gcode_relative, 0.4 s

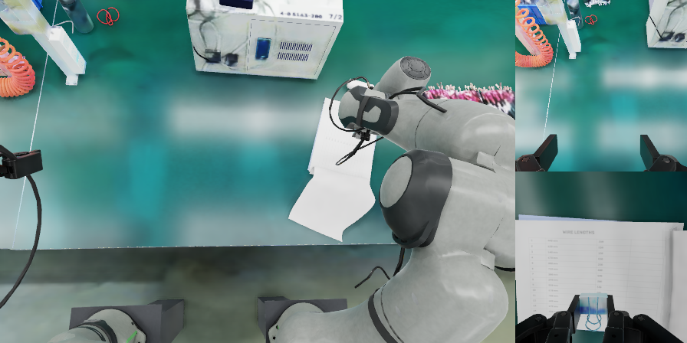R 577 -460 113, 0 -2 -100, -97 22 0, 32. L 352 307 501, 50 0 -86, 0 -100 0, 88. Camera 163 -54 1047, 28 -9 -96, -2 -100 8

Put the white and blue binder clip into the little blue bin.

T1 G91 G1 X-122.7 Y-120.4 Z8.5 A0.8 B0.3 C-37.4 S0.2
